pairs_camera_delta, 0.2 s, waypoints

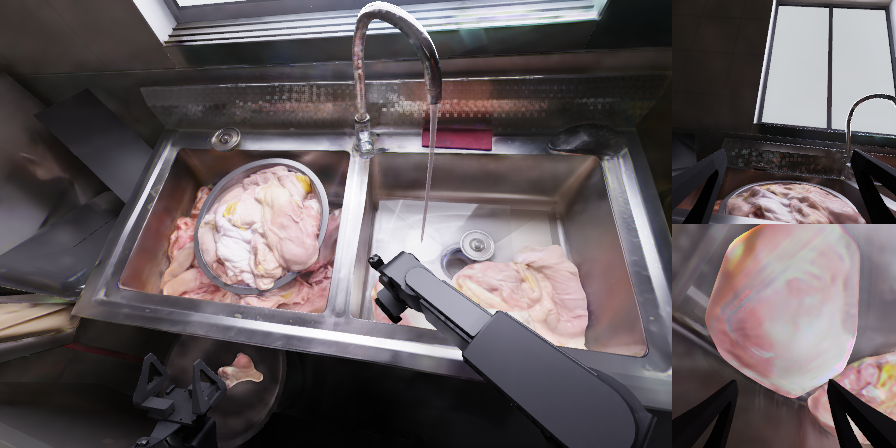R 163 188 731, 25 57 78, 78 -59 18, 70. L -280 242 548, -9 -97 -24, 96 -2 -28, 99. Camera 630, -16 -45 -88

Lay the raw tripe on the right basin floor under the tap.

R: position x=+1 y=-2 z=+4 rotation rx=+0.3 ry=+0.7 rz=-1.1 grip=+1 | L: position x=+0 y=+0 z=+0 grip=+1
